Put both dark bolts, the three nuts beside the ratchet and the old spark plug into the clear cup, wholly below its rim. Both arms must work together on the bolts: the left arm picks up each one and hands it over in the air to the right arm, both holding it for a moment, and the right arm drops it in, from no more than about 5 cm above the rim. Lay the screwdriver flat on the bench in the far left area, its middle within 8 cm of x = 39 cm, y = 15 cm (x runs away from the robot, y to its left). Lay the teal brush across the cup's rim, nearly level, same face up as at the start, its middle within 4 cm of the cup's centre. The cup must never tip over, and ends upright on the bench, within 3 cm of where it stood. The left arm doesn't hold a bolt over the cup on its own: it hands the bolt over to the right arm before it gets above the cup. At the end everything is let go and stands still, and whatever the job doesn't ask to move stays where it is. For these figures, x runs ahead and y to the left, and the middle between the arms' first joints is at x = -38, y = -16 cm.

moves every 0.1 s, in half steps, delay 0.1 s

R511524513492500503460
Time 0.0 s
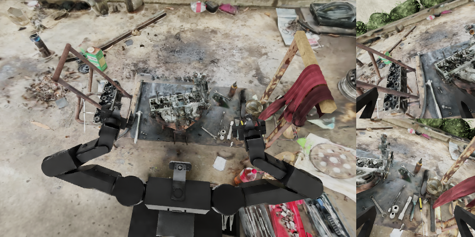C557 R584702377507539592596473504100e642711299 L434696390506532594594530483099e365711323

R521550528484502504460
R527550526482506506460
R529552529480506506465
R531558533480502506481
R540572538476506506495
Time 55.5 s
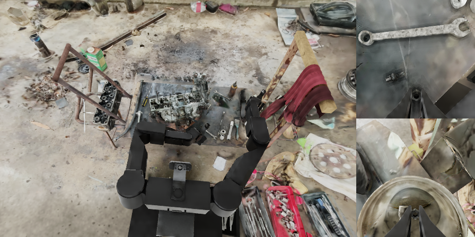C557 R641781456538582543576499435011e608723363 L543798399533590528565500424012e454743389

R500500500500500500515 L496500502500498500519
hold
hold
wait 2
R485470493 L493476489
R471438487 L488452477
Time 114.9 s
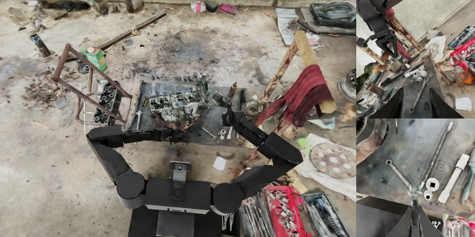C557 R575760409484593534599514508008e631710334 L516759385600508498493567426032e396731372

R557504555505526491494 L472490499
R553504555505524491494 L474490498
R557504555507526491494 L474490496
R557506553507526491494 L474488498
R557508551505524491494 L476490500
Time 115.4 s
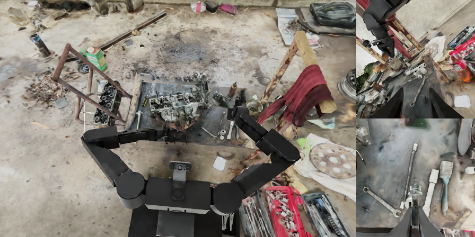C557 R589761421498591542599508487008e629710338 L510758385600508498493567426032e392729368

R559512553503526492494 L478490498
R561516550503526494494 L478492498
R563516550503526494494 L478492498
R567522546501526492494 L480492498
R567528548501526492494 L480492498
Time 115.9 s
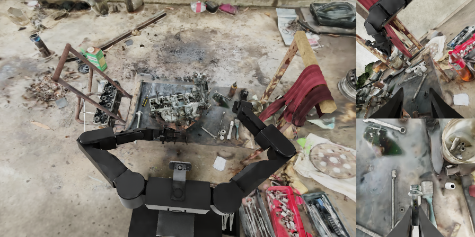C557 R601760432511588546595504470007e626710342 L506758386600508498493567426032e388727365

R543526528500518496494 L486492497
R547526526500518496494 L488492497
R557524533501520494494 L485492495
R568526542503524494494 L482492498
R545524526500516496494 L488494499
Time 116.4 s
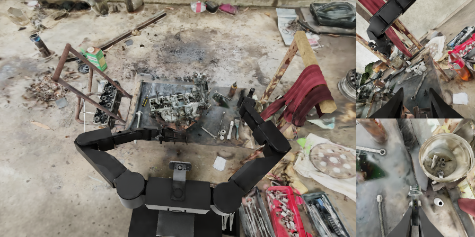C557 R614762442524585547588501453007e622712348 L502757386600508498493567426032e386726362

R548524522500516498494 L490494499
R557520533504520496494 L488494497
R570526536502524496494 L484494500
R563536532502520498494 L482494500
R557540527502518498494 L486494499
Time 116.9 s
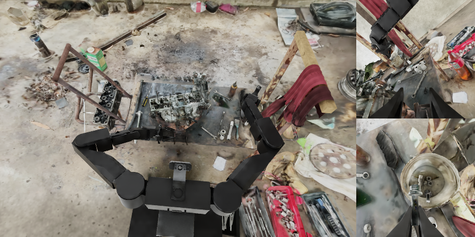C557 R627764450533583546581500441007e617714354 L500757386600508498493567426032e384725361

R548544518500516498494 L486496499
R529534509498510500494 L492496499
R515532505 L492496499
R510534503 L492496499
R508542501 L490494499
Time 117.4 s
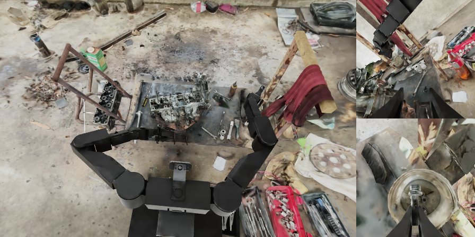C557 R635769454537581545577500436007e612717359 L498757386600508498493567426032e383725359

R504540502 L492496499
R504532502 L492496499
R502528502 L494496499
R502532500 L492496499
R502534500 L492496499
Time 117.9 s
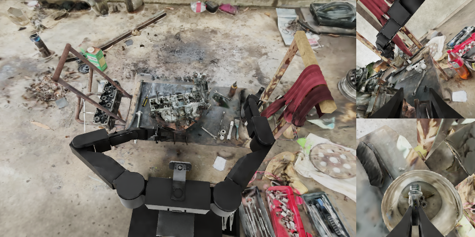C557 R636774455538581545577500436007e611720360 L497756386600508498493567426032e382725358

R500530500 L492496501
R502522498 L494496499
R500518498 L496496500
R500516498 L496496500
R500518496 L496496500
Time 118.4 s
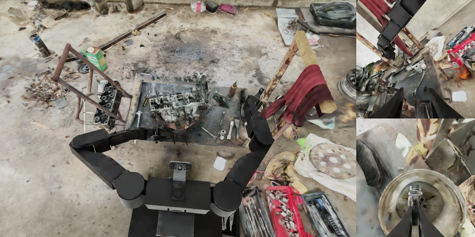C557 R636776456538581544577500436007e610721361 L497756386600508498493567426032e382724358

R498516498 L496498498
R498516498
R498514498
R500506498
hold
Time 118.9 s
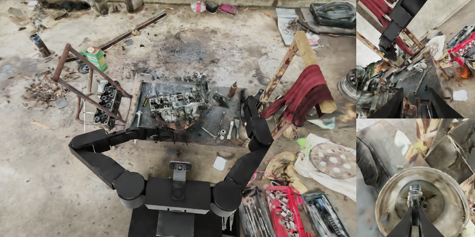C557 R636778455538582544576499435007e610722361 L496756386600508498493567426032e382724358

hold
hold
R500500500500502500524
R500500500500502500524
R500500500500500500518
hold
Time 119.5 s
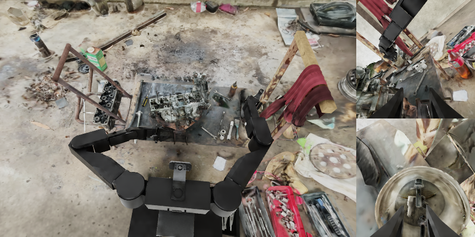C557 R636778455538582543576500435029e610722361 L496756386600508498493568427032e382724358

hold
hold
hold
R493468493
R485436487
R460428480504488498500
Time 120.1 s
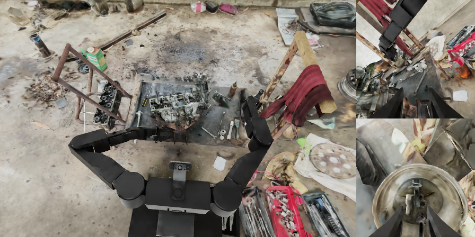C557 R635778454537583541575499434030e611721360 L496756386600508498493568427032e382724358

R451426472508480495500
R442452461504476496500
R436474458502476496500
R428478459504474498500
R429480454504472498500
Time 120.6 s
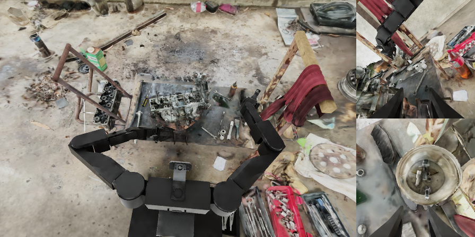C557 R623769446532582547582501443030e620717351 L496756386600508498493568427032e382724358

R459482468504482498500
R466490463504482498500
R463498451504478498500
R458508434502476498500
R472508454500484498500
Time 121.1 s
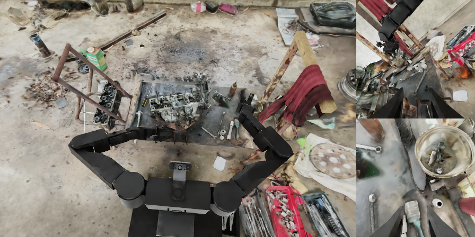C557 R613768436524581554590501457030e627717342 L496756386600508498493568427032e382724358

R473524452500482498500
R480530442502480498500
R484542419498478498500
R491546427498482498500
R485542445500482498500
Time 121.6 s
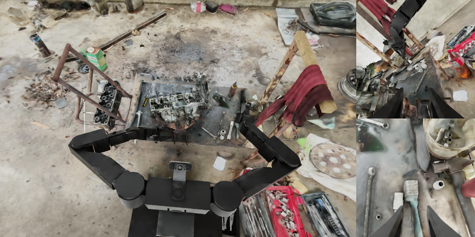C557 R609774423517580558596501470030e633719332 L496756386600508498493568427032e382724358

R484542455498484498500
R491526469498490498500
R498524484
R499528494
R501534492
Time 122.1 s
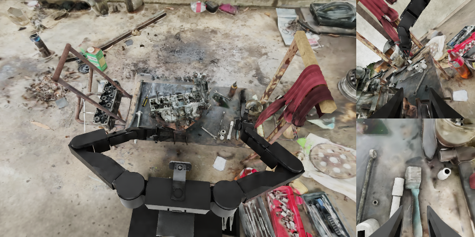C557 R607780418512579560598501479030e636721327 L496756386600508498493568427032e382724358

R501528494
R506522497
R506524499
R504524502
R502524502
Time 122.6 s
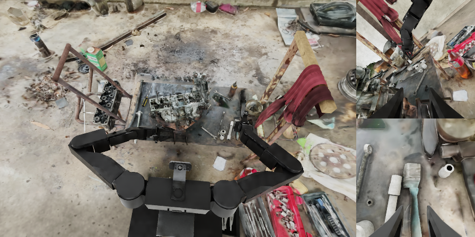C557 R607784417513579560598501479030e636723327 L496756386600508498493568427032e382724358

R502522502e498514502
R504516498
R502510500
R500496504
R500496504
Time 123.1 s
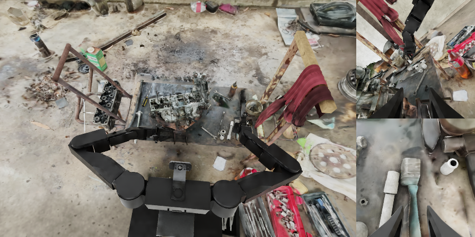C557 R607789417513580558598500479030e636725327 L496756386600508498493568427032e382724358

R500496504
R500498504
R500496504
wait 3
R498508504502496500500
R499520508
R503534506
R502542504496498500500
R502530500
R508524499
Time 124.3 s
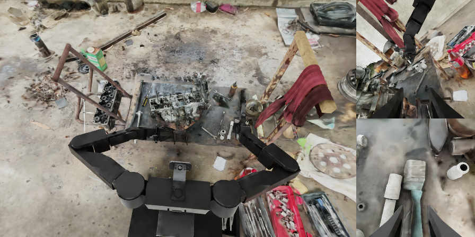C557 R607792420510579560598500482030e635727329 L496756386600508498493568427032e382724358

R504526498
R502530498
R500526496
R502526496
R502528496
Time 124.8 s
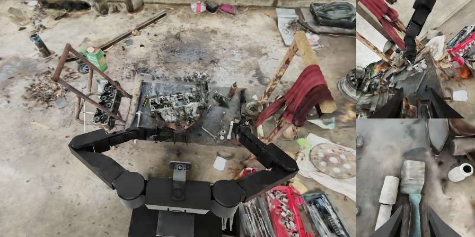C557 R607795421511579560598500482030e634729330 L496756386600508498493568427032e382724358

R500530496
R500524496
R501518494
R501514492
R501514492
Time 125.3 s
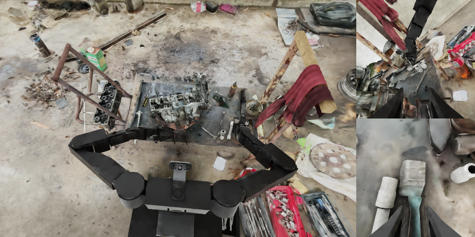C557 R608797422511579560598500482030e634730331 L496756386600508498493568427032e382724358

R501514492
R501514492
R501510494
R502504496
hold
hold
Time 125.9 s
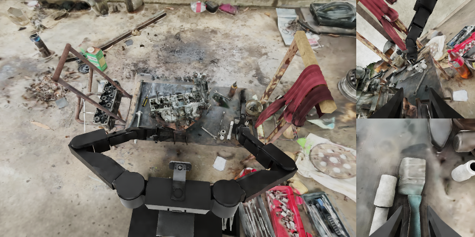C557 R608798421511579560598500482030e634730331 L496756386600508498493568427032e382724358

R500502498500500500470
R502502498500500500470
R502500498500500500485
R500500500500500500489
R498500500500498500489
